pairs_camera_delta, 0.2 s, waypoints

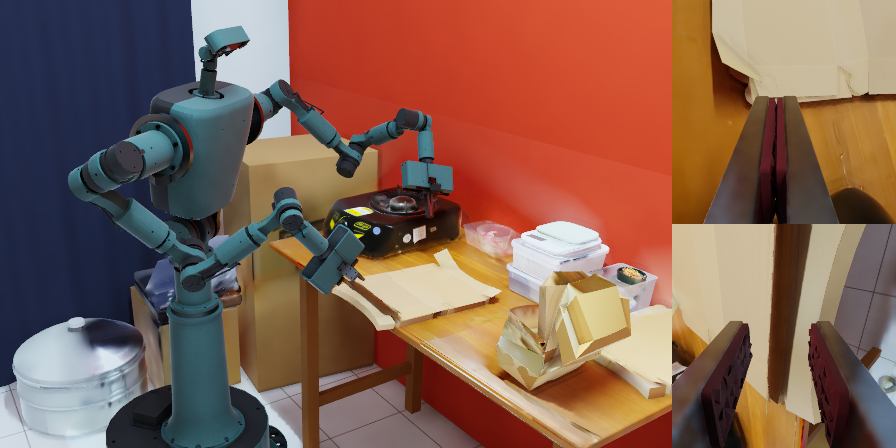R 49 142 1794, 53 54 66, -61 78 -14, 23. L 268 -32 2084, 2 96 -27, -91 -9 -40, 0. Camera 843, 0 -94 -34

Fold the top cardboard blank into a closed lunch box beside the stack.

R: position x=+3 y=-1 z=+0 rotation rx=+2.5 ry=+0.5 rz=+0.4 grip=+1 | L: position x=+3 y=+4 z=-2 rotation rx=+0.4 ry=+0.2 rz=+0.4
